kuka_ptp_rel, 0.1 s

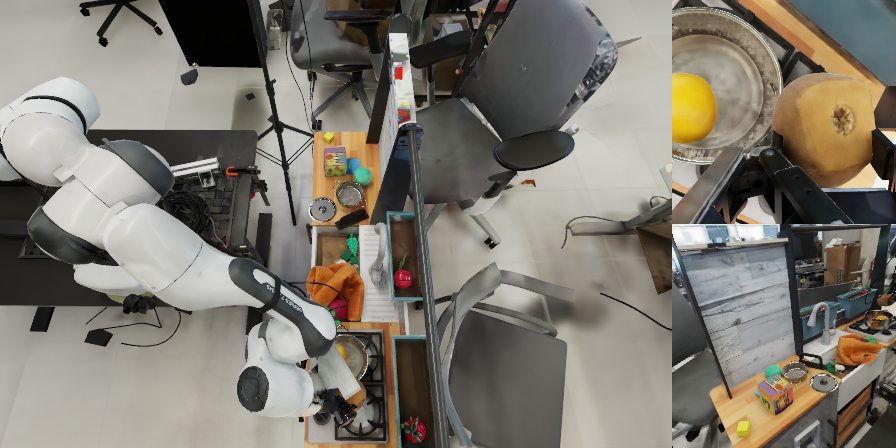R joints -37 62 1 -77 42 160 67, 660 -475 151, 49 -5 -87, 54 -77 35, 62. Camera 632 -429 1096, -2 40 -92, 100 5 0

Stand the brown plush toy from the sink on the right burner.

PTP_REL {A1 -0.74, A2 2.35, A3 0.35, A4 3.15, A5 0.51, A6 -0.13, A7 0.94}
GRIP(22.4)
